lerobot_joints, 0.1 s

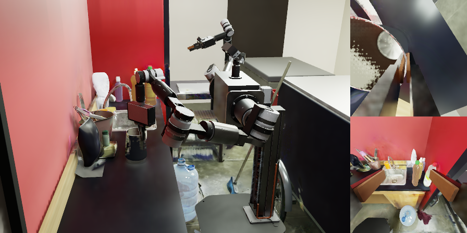R joints 140 32 -47 -115 127 93 43, 173 -534 415, 93 2 -36, 2 -100 -1, 74. L joints -20 71 -5 -83 -108 104 70, 518 293 131, -1 0 -100, -68 74 1, 3. Camera 512 1775 774, -9 -93 -34, -99 10 0
{"right_j1.pos": 140.2, "right_j2.pos": 32.3, "right_j3.pos": -47.4, "right_j4.pos": -114.9, "right_j5.pos": 126.8, "right_j6.pos": 92.9, "right_j7.pos": 43.5, "right_grip.pos": 100, "left_j1.pos": -20.4, "left_j2.pos": 71.1, "left_j3.pos": -5.3, "left_j4.pos": -82.8, "left_j5.pos": -108.4, "left_j6.pos": 104.0, "left_j7.pos": 70.3, "left_grip.pos": 4}

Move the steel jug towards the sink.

{"right_j1.pos": 140.2, "right_j2.pos": 32.3, "right_j3.pos": -47.4, "right_j4.pos": -114.9, "right_j5.pos": 126.8, "right_j6.pos": 92.9, "right_j7.pos": 43.5, "right_grip.pos": 100, "left_j1.pos": -19.5, "left_j2.pos": 70.8, "left_j3.pos": -5.1, "left_j4.pos": -83.6, "left_j5.pos": -107.7, "left_j6.pos": 103.4, "left_j7.pos": 70.6, "left_grip.pos": 0}
